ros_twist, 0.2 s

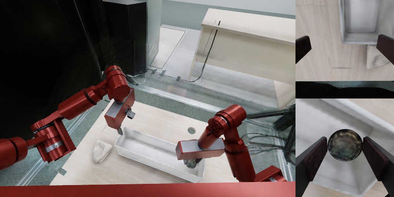R 309 -191 87, 0 1 -100, 7 -100 -1, 48. L 462 103 146, 0 0 -100, -93 37 0, 94. Base. Camera 111 3 727, 66 -1 -75, -1 -100 0

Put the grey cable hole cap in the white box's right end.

right_twist: {linear: {x: 0.000, y: 0.000, z: -0.050}, angular: {x: 0.00, y: 0.00, z: 0.00}}
right_gripper: {position: 0.004}
left_twist: {linear: {x: 0.000, y: 0.000, z: 0.000}, angular: {x: 0.00, y: 0.00, z: 0.00}}
left_gripper: {position: 0.094}
cmd_vel: {linear: {x: 0.000, y: 0.000}, angular: {z: 0.00}}
